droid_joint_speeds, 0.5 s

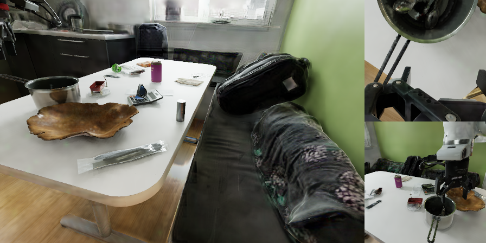R joints 8 5 32 -135 -2 138 -112, 378 320 199, -4 -1 -100, -47 -88 3, 88. Camera 260 -494 331, 70 53 -49, 63 -78 6

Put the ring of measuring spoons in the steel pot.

[0.01, 0.00, -0.01, 0.00, -0.01, 0.00, 0.02, 0.01]
